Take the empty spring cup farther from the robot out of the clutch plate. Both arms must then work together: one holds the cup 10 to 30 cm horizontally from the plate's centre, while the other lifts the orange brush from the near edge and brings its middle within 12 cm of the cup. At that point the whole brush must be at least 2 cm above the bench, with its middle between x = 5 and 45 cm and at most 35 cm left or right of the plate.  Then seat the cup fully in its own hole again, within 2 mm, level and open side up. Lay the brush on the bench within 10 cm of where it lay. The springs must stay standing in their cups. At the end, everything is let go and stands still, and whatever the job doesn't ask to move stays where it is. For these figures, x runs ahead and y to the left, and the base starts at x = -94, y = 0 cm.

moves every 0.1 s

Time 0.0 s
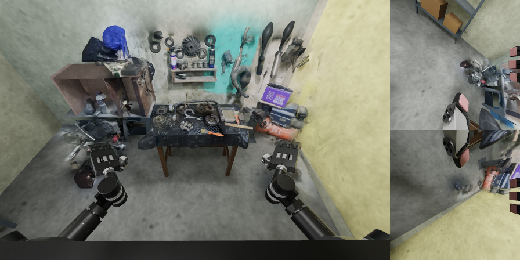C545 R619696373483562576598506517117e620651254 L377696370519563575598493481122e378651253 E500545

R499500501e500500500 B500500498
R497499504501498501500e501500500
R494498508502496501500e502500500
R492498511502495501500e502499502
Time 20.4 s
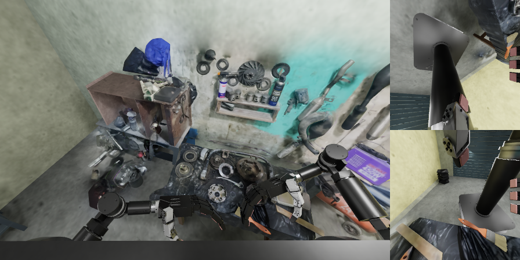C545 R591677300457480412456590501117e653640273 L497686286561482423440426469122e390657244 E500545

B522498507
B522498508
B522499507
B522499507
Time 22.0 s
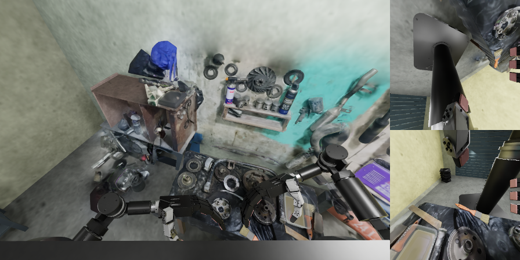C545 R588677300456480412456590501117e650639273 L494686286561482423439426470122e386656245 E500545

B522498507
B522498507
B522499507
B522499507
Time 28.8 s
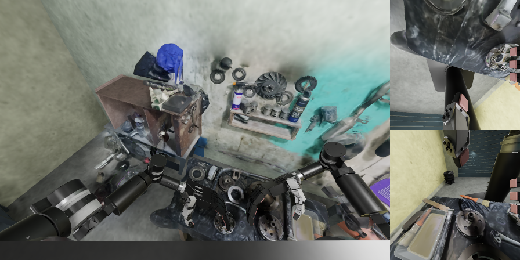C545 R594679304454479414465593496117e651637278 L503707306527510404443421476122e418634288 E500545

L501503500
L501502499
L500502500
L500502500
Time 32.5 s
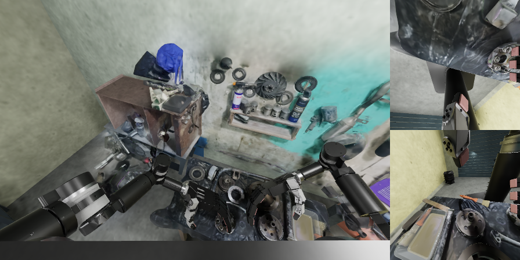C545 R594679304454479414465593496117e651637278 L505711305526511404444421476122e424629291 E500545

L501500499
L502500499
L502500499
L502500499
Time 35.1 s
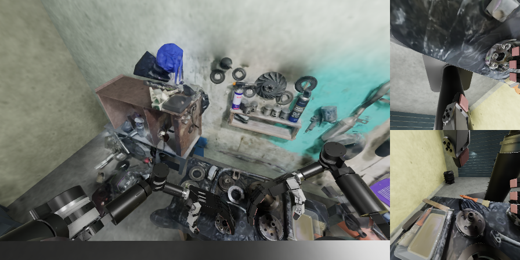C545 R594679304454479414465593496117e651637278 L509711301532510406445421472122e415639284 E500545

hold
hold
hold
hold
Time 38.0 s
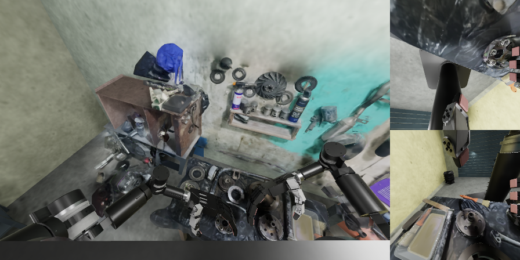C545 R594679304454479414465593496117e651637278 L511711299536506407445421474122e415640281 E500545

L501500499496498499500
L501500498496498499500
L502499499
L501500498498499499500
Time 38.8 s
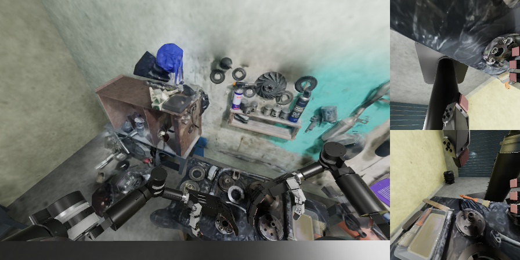C545 R594679304454479414465593496117e651637278 L512710297541497409444420477122e415640280 E500545

hold
L500500498497499499500
L501500497496498499500
hold
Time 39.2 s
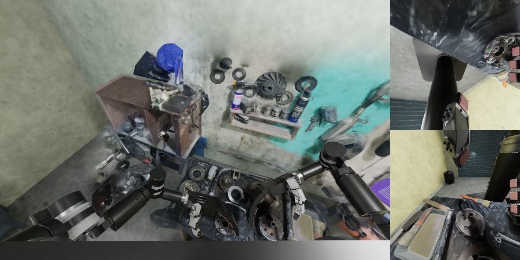C545 R594679304454479414465593496117e651637278 L513710296543493410444420479122e416640280 E500545

hold
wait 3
L499500499
hold
L499500498
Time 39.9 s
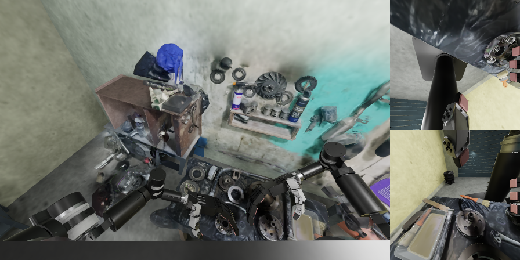C545 R594679304454479414465593496117e651637278 L512710296543493410444420479122e415641280 E500545

L498500498
L498500499
L499500498
L499500498
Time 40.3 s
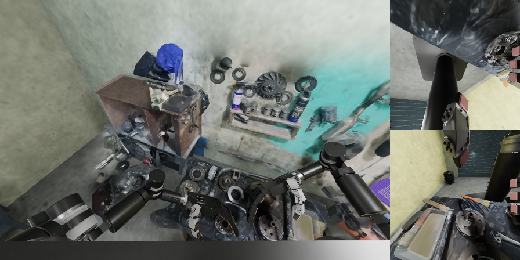C545 R594679304454479414465593496117e651637278 L512710295543493410444420479122e414642279 E500545

L499500498
L498500499
L497500499
L498500498
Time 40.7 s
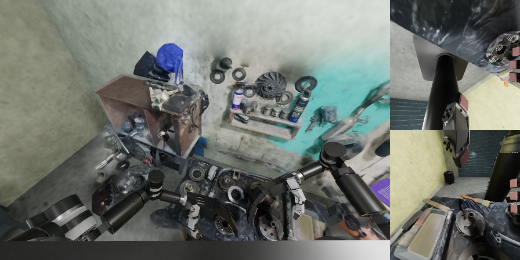C545 R594679304454479414465593496117e651637278 L511710295543493410444420479122e413642278 E500545

L498500498
L498500499
L498500499
hold
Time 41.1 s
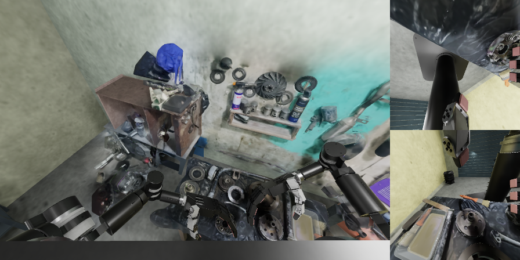C545 R594679304454479414465593496117e651637278 L510710294543493410444420479122e412643277 E500545

hold
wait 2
L499500499
L498500499
L498500498
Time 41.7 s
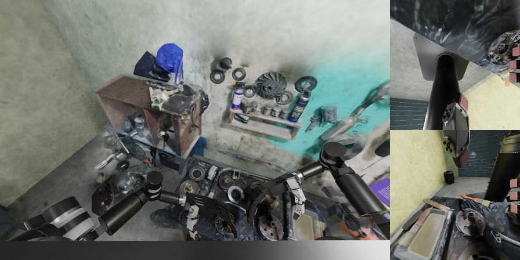C545 R594679304454479414465593496117e651637278 L510710294543493410444420479122e411644277 E500545

L498500498
L498500498
L498500498
L498500498
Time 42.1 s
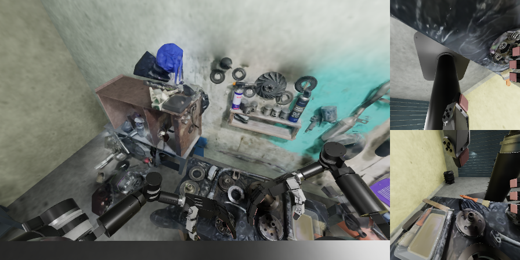C545 R594679304454479414465593496117e651637278 L509710293543493410444420479122e410644276 E500545

L498500499
hold
L499500499
L499500498
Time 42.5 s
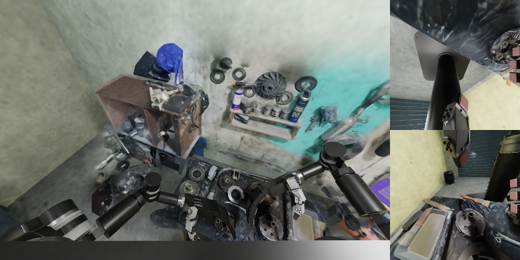C545 R594679304454479414465593496117e651637278 L509710293543493410444420479122e409645275 E500545

hold
L499499499
L499498500
L500497500
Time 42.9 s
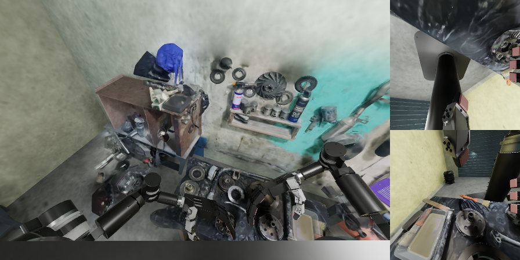C545 R594679304454479414465593496117e651637278 L508710293543493410444420479122e408645275 E500545

L500496500
hold
hold
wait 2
R496503500499500501477 L499496500499499498500
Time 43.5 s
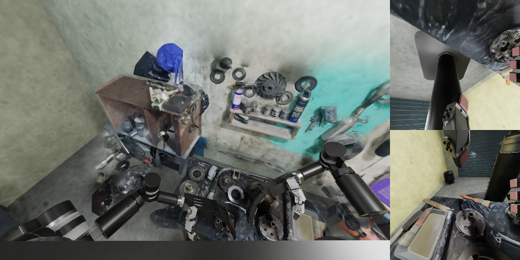C545 R594680304454479414464593496105e651637278 L508709293544492410443420479122e407646275 E500545

R493507500499500502477 L498492500499498498500
R495504500 L499495500
R495503499 L499496499500499499500
R494506499499500502500 L499493500499499498500
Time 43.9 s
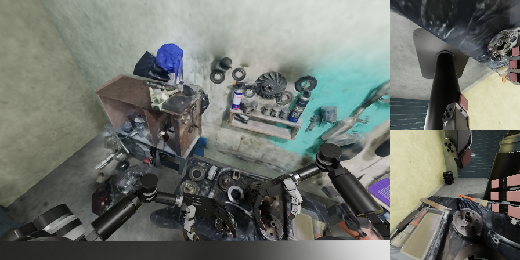C545 R592682304454477414462593495094e649638279 L508706293545490411442421479122e405647273 E500545

R495506499 L498494500
R495504499 L497495501499498498500
R495504499500500501500 L496497501499498497500
R495504499500500502500 L496497501498499498500
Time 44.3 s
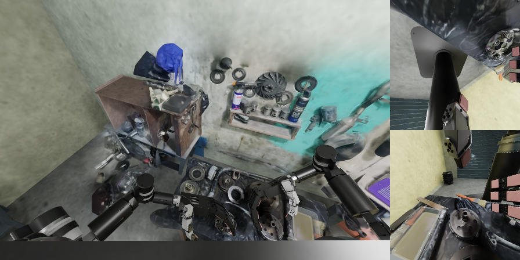C545 R589684303455476414461592495094e647638279 L507704293547487412440423479122e402648271 E500545

R496504499 L496497501498499498500
R497503500499500501500 L496498501499498498500
R497503500 L497498501
R496503500 L497498501499499498500
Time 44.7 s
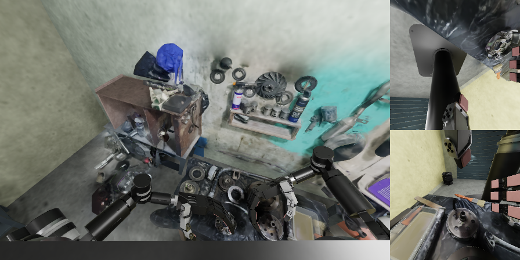C545 R588686303455474415459591494094e645639280 L505703293548484414438424479122e401649271 E500545

R497502499500500501500 L498498501
R498502499 L498498501499499499500
R497502500 L498498501
R498502500500500501500 L498499500
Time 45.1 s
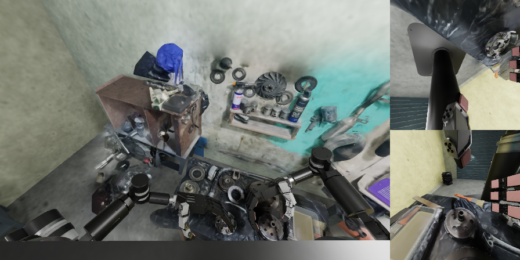C545 R587686303455474415458591494094e644639280 L504702294549483414437425479122e400649270 E500545

R499502500 L498499500500499499500
R498501500 L499498500
R498501500 L499499500499500499500
R498502499500500501500 L498499501
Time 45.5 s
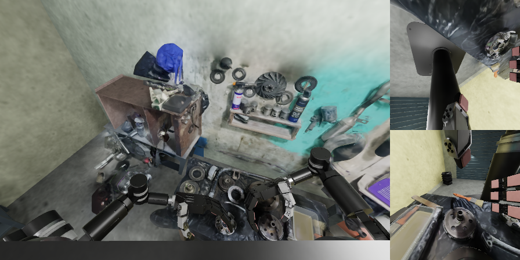C545 R586687303455474415457590494094e644639280 L504701294549481415436426479122e399649270 E500545

R498502499 L499498501499499499500
R498501500 L499499501
R498502500 L498499500500499499500
R499502500499501501500 L498499500
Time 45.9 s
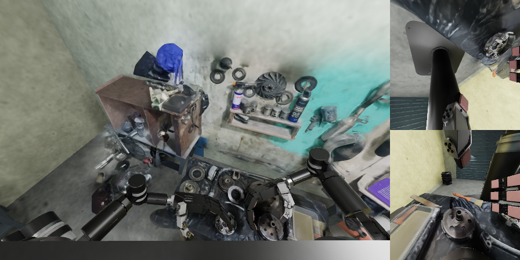C545 R585688303455473415457590494094e643640280 L503701294550480416436427479122e398650269 E500545

R499501500 L498499500499500499500
R498501500 L499498501
R498501500 L499498501500499499500
hold
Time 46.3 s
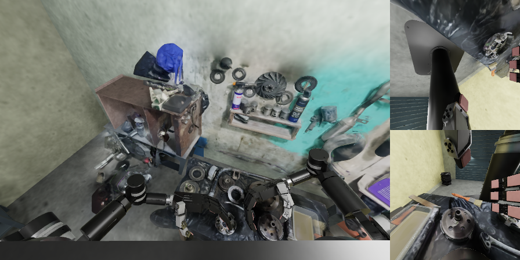C545 R585688303455472415456590494094e643640280 L502700294550479416435427479122e398650269 E500545

hold
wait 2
L500500500500500500472
L500500500500500500472
hold
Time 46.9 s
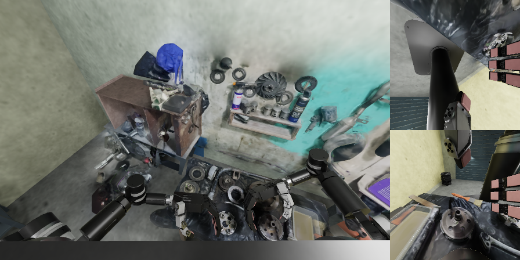C545 R585688303455472415456590494094e643640280 L502700294551479416435427479095e398650269 E500545

hold
hold
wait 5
R499506498505498501520 L501500499499500500520
R498512496510496502520 L503499498499500501520
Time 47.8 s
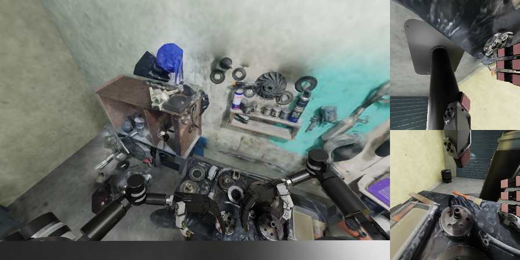C545 R585690303456475414456589497109e643640280 L502700294551478416435427479109e398650269 E500545

R499508497507497501505 L502499499500500501505
R499508497506498501500 L502500499
R498511497509497502500 L502499498499500500500
R499508497507498501500 L502499498
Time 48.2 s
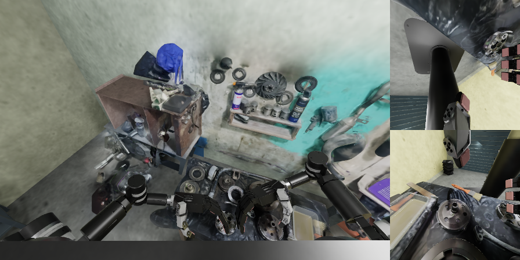C545 R584694301461487409453588507114e643641277 L504699294551478417435427480114e398650268 E500545

R499507498506498501500 L502500499
R499509498507497502500 L502499498499499501500
R499509498506498501500 L502499498
R499505498504499500500
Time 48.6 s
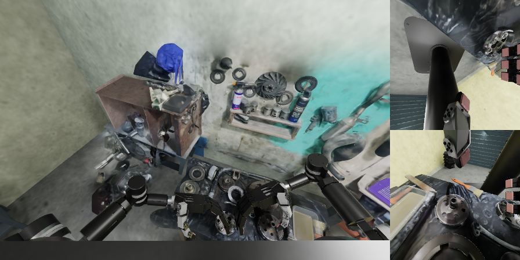C545 R583698301464494407451586513114e644642275 L504699293552478417436426480114e398650267 E500545

R499505498504498501500 L501500499
R499507499505498501500 L501499499
R499506499504499501500 L501499499
R500505499504498501500 L502500499499500501500
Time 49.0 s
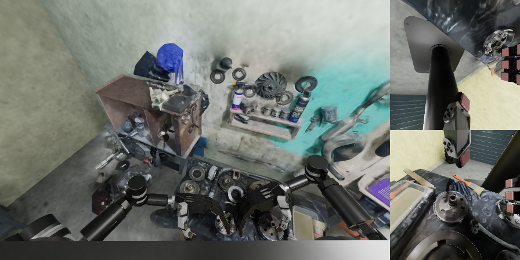C545 R583701300467501406449584519114e644643273 L505699293552478417436426480114e398650267 E500545

R500505499504498500500
R500503499
R500503500 L501500499
R500504500 L501499499
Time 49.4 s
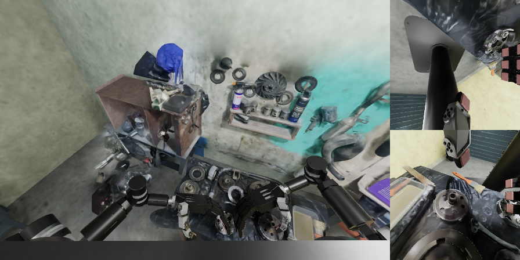C545 R583702300468504405449584520114e644643273 L505699293552478417436425480114e398650267 E500545

R500503500 L501499499
R500503500
R500503500 L501500499
R500503500 L502500499499500501500
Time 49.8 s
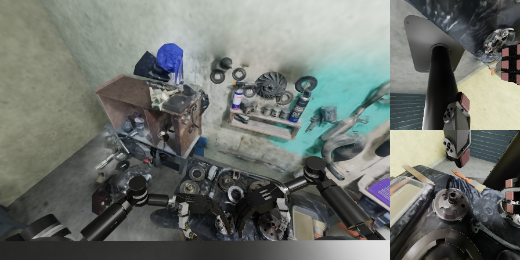C545 R583704300468504405449584520114e643643273 L505698292552478417437425480114e398650267 E500545

hold
R500501500 L501499500
R500502500
R500503500
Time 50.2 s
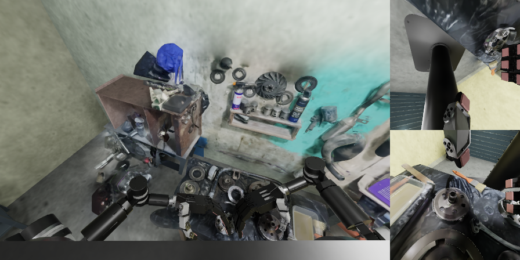C545 R583705300468504405449584520114e643643273 L506698292552478418437425481114e399650267 E500545

R500502500 L501500499
R500502500
R500503500 L501499499
R499502500
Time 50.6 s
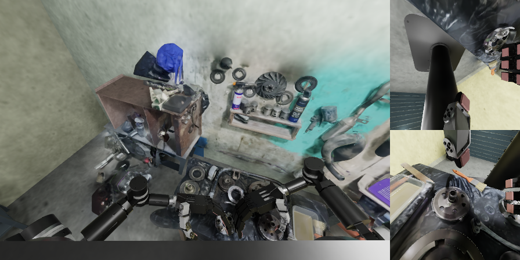C545 R583706300468504405449584520114e642643273 L506698292552478418437425481114e399650267 E500545

R500502500
R500502500
R500502500 L501500499
hold
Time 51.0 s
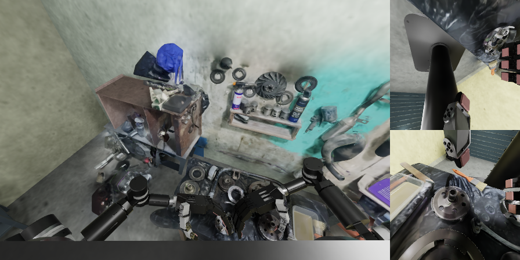C545 R583706300468504405449584520114e642643274 L506698292552478418437425481114e399650267 E500545

hold
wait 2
R500498500
R499495500
R498497500
